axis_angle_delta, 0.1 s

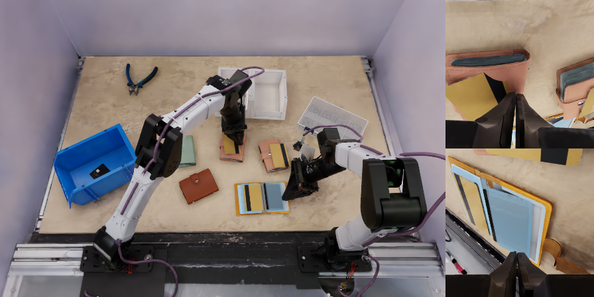R 181 -183 35, -5 66 -75, 4 -75 -66, 0. L 372 -47 35, 4 -28 -96, -3 -96 28, 0. Camera -162 10 959, 48 0 -88, 0 -100 0

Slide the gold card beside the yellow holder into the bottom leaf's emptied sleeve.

left position: -0.2 0.3 -0.1; rotation: 0.72 0.27 -0.63 0.9
